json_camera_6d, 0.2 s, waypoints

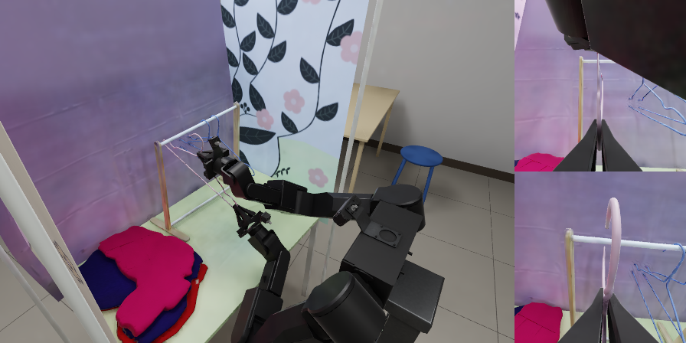R -193 -56 986, -77 -38 51, 63 -52 57, 4. L -72 126 1016, -66 -75 8, 60 -46 65, 4. Base. Camera 942, 0 -83 -56
{"right": {"position": [-0.193, -0.056, 0.986], "rotation": [-0.047, -0.762, -0.646, 0.632, -0.524, 0.571], "gripper": 0.004}, "left": {"position": [-0.072, 0.126, 1.016], "rotation": [0.455, -0.476, -0.753, 0.599, -0.462, 0.654], "gripper": 0.004}, "base": [0.000, 0.000, 0.000]}

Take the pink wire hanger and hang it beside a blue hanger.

{"right": {"position": [-0.193, -0.058, 0.986], "rotation": [-0.043, -0.757, -0.652, 0.635, -0.525, 0.567], "gripper": 0.000}, "left": {"position": [-0.072, 0.126, 1.016], "rotation": [0.455, -0.475, -0.753, 0.599, -0.462, 0.654], "gripper": 0.000}, "base": [0.000, 0.000, 0.000]}
